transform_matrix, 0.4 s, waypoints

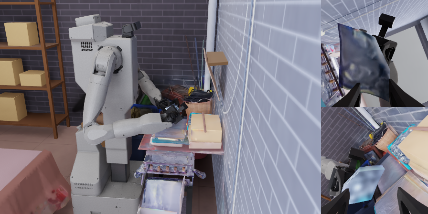R 425 -99 248, 17 98 -12, 67 -20 -71, 61. L 364 -26 237, 35 -92 14, -37 0 93, 35. Camera 509 -1811 905, -10 93 -34, 99 11 0
right matrix: 0.717 0.675 0.173 0.425 -0.045 -0.203 0.978 -0.099 0.695 -0.709 -0.115 0.248; gripper: 0.061
left matrix: 0.859 -0.372 0.352 0.364 0.380 0.002 -0.925 -0.026 0.344 0.928 0.143 0.237; gripper: 0.035

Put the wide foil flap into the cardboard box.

right matrix: 0.807 0.393 0.441 0.372 -0.474 -0.013 0.880 -0.084 0.351 -0.920 0.176 0.239; gripper: 0.063
left matrix: 0.867 -0.363 0.341 0.362 0.368 0.006 -0.930 -0.027 0.336 0.932 0.139 0.235; gripper: 0.029
